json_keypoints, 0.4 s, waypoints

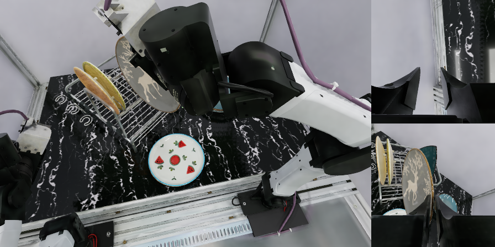R 224 -14 460, 94 30 -18, 34 -81 47, 5. L 186 412 200, 72 43 -54, -7 -74 -67, 36. Camera -120 2 716, 56 -11 -82, -20 -98 0
{"right": {"points": [111.4, -50.0, 480.9, 219.8, -4.4, 454.0, 228.3, -24.6, 465.6]}, "left": {"points": [99.2, 360.4, 264.4, 184.1, 391.6, 180.8, 187.8, 432.4, 218.3]}}

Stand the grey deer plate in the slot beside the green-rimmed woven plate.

{"right": {"points": [122.6, -53.4, 506.5, 234.8, -13.0, 489.9, 240.5, -30.3, 498.1]}, "left": {"points": [99.1, 360.5, 264.5, 184.1, 391.4, 180.9, 187.9, 432.3, 218.3]}}
